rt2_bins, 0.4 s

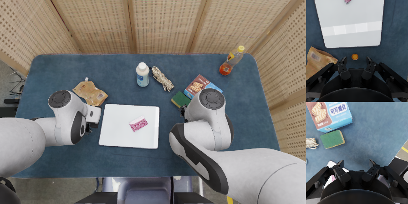R 407 -191 130, 2 -2 -100, -86 -51 0, 85. L 425 275 49, -1 1 -100, -100 10 1, 66. Camera 230 -12 877, 36 -2 -93, 0 -100 3

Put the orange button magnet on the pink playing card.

0 128 125 128 128 128 128 0 128 128 117 127 128 126 57
